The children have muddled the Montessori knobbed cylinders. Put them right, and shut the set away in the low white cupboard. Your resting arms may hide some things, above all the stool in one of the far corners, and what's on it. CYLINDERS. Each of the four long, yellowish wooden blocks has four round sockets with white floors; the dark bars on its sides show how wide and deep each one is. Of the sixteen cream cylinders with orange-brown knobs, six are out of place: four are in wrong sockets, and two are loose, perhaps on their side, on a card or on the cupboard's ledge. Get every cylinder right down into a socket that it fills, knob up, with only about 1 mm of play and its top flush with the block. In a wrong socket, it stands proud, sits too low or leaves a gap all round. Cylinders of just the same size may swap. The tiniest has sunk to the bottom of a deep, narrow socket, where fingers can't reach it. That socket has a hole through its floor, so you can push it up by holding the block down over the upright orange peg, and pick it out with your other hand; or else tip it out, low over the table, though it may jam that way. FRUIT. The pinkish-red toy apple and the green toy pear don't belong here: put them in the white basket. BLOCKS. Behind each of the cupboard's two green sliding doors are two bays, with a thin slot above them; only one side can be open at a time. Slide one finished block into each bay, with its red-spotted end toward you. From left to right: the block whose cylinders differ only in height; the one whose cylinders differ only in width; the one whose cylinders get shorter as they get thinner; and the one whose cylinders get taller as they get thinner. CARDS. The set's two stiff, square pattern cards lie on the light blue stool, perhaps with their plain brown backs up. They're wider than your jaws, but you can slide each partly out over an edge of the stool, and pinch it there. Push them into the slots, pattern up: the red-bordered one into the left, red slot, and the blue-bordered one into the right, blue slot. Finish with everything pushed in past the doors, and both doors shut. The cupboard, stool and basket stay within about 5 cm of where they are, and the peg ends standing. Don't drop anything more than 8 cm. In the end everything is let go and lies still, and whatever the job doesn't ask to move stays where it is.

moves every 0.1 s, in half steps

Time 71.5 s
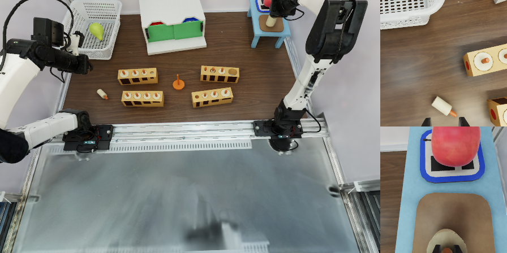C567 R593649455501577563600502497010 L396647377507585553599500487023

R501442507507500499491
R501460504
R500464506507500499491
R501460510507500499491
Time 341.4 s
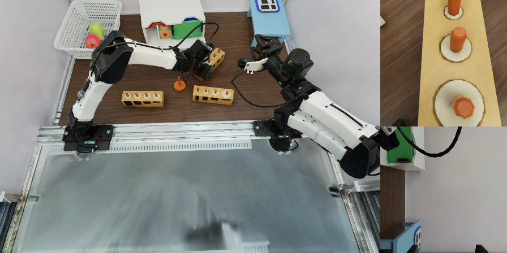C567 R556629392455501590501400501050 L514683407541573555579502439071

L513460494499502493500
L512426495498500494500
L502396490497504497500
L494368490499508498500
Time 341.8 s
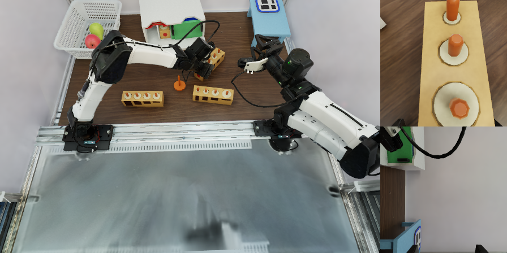C567 R556629392455501590501400501050 L514682406540574554579501439071

L467370473498520504500
L445386463498532510500
L443418459497534513500
L424452456494538518500
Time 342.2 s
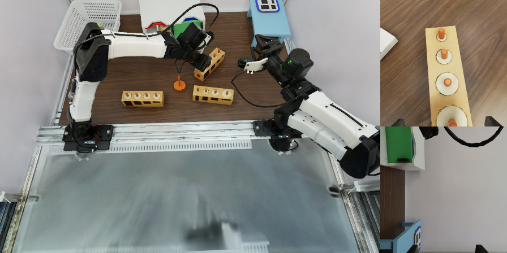C567 R556629392455501590501400501050 L510664402546574549572501430071

L416476456492540522500
L417486454492538522500
L418476452493542519500
L421468449493544514500
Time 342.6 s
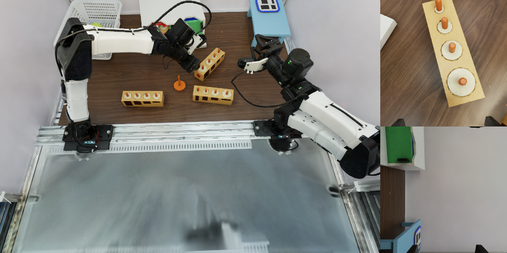C567 R556629392455501590501400501050 L499663397546580539560505420071

L424472449493544511500
L417480447493544511500
L416484443492546509500
L416490440492546509500
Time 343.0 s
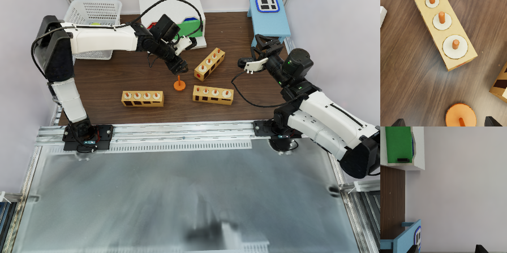C567 R556629392455501590501400501050 L487661391548583528545505411071

L413490437491546505500
L413492437491544502500
L411494434491546502500
L434494446493536501500
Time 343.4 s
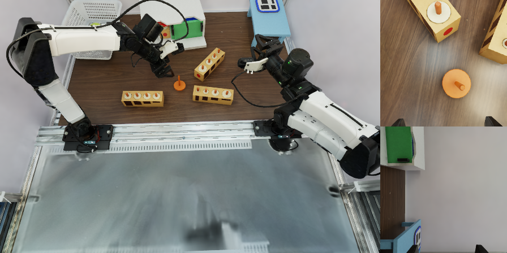C567 R556629392455501590501400501050 L474660385550585518529503404071

L437494443493536498500
L433498439491536495500
L417504432489538493500
L431498443491530495500
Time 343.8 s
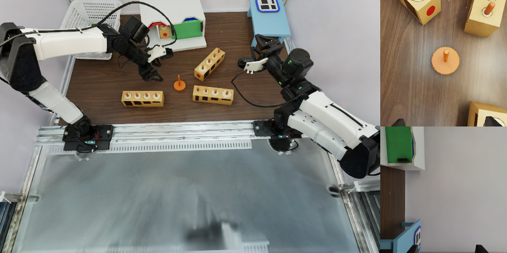C567 R556629392455501590501400501050 L464661380553584510517501402071

L436498442492530491500
L435504437493530488500
L420514429491530486500
L434508440493524488500
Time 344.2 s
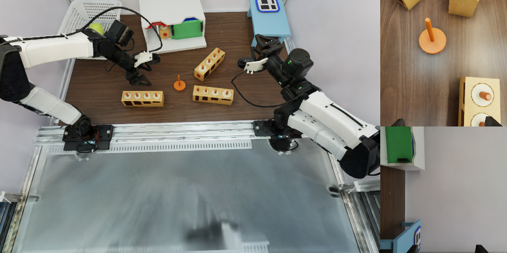C567 R556629392455501590501400501050 L454662375556582505510499400071

L441506439494524484500
L448510442494520484500
L443518438493518482500
L451512445494516484500
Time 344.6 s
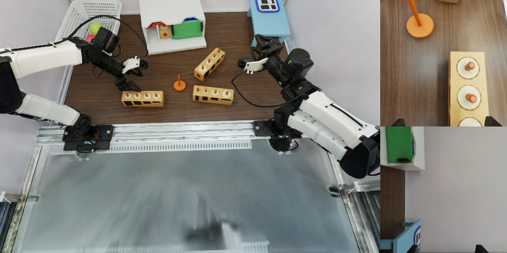C567 R556629392455501590501400501050 L444664370562579502504499400071

L469504453494516484500
L475504458494514487500
L478506458493510488500
L478506458493508488500
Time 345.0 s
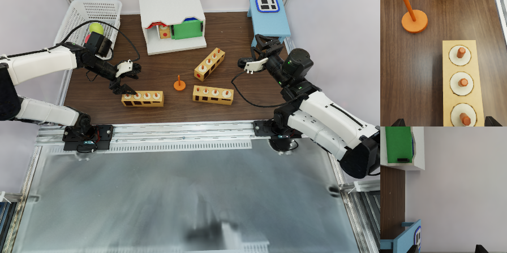C567 R556629392455501590501400501050 L439666367565576502502501400071

L481504459493506488500
L485502463493506488500
L486504462491506489500
L486504465491506489500
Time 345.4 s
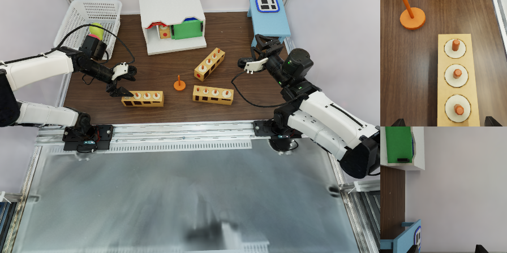C567 R556629392455501590501400501050 L436666365567574503502502400071

L489504465492506491500
L493500467491506492500
L497498469491506492500
L500498472489506493500
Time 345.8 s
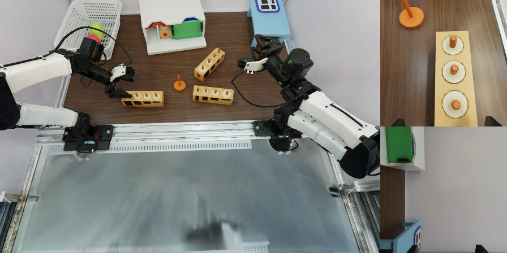C567 R556629392455501590501400501050 L435667365568573504502503400071

L500500472489506493500
L500500472488506495500
L500500472488506495500
L499500474489504496500
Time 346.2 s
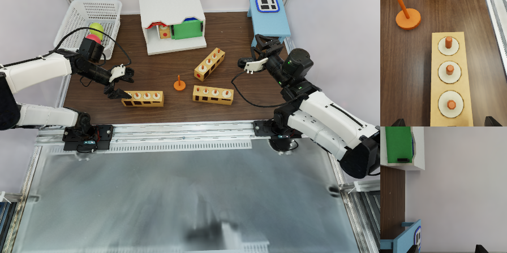C567 R556629392455501590501400501050 L435667363569572501500501400071

L500502482492502496500
L501500489
hold
hold
